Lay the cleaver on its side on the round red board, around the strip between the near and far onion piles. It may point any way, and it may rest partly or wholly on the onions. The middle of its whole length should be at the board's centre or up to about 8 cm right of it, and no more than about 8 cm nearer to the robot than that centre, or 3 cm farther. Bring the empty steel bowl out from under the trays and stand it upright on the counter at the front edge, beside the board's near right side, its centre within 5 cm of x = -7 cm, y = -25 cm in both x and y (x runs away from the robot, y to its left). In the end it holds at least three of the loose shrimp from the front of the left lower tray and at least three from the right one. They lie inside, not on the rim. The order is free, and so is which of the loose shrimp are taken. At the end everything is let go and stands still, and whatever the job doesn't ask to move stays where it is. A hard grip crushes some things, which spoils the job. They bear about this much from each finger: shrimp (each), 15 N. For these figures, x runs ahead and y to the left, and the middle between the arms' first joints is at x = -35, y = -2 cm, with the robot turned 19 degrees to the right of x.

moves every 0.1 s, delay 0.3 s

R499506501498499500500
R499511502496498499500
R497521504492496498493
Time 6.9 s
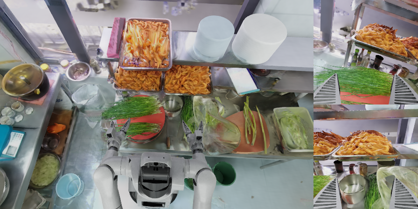C562 R564802375501532595600503498119e541764213 L440807378507538592595470504119e445763216

R495529506488495498493
R494533508487494497490
R494531510488494497494
R496522508491495498500
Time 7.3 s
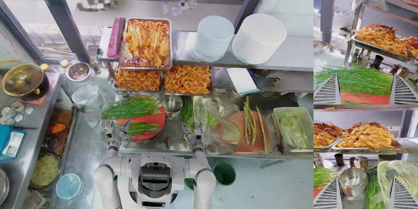C562 R564810375499541591600502501114e544770217 L440807378507538592595470504119e445763216

R496524508490495498493
R496531508488494497493
R497524508491495497500
R496523508491496498493
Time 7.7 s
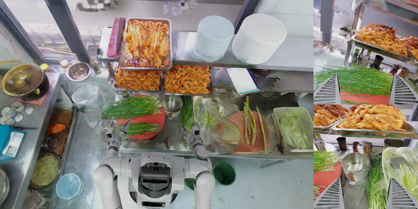C562 R562821377494555583600500507106e551784228 L440807378507538592595470504119e445763216

R491531506489496498493
R493528507490496498500
R494529504488497497491e574501549
R498533504486498496491e573498556
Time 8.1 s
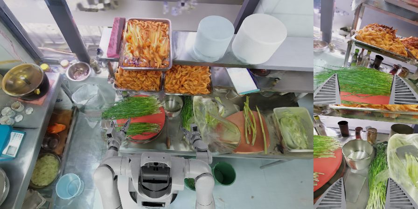C562 R561835379491568572599499514094e561796245 L440807378507538592595470504119e445763216

R497539503484498495500e562498561
R497544501484499495491e544500559
R494546501484500495491e525503554
R495541503487501495495e509506545
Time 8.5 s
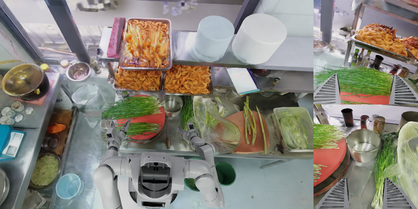C562 R556843380487574566598501518082e574798253 L440807378507538592595470504119e445763216

R492530506493503497491
R484526501495505499491
R479526497494506500495
R475524495496507500491e450513497
